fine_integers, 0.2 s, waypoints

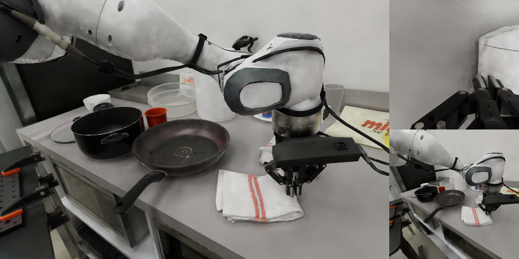R 664 -451 21, 6 -5 -100, -75 66 -8, 9. Camera 261 -674 408, 50 75 -44, 80 -59 -9
66410,-45118,2110,-12864,28278,-1104,863

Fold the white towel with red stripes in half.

66189,-45201,1882,-12778,28403,-1171,7
